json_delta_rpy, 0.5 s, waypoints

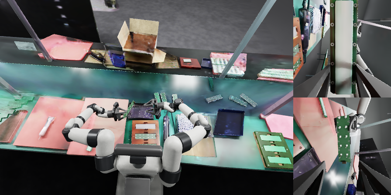R 414 -21 244, -5 96 -26, 30 26 92, 60. L 374 126 219, 4 -99 10, 21 11 97, 43. Camera -154 -23 1235, 56 0 -83, 4 -100 3

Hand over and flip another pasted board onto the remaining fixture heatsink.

{"right": {"position": {"x": -2.2, "y": 44.1, "z": -11.0}, "rotation": {"roll": 1.4, "pitch": -0.2, "yaw": 0.9}, "grip": 0.69}, "left": {"position": {"x": -1.6, "y": -37.4, "z": 7.2}, "rotation": {"roll": -9.2, "pitch": 5.1, "yaw": 0.2}, "grip": 0.36}}
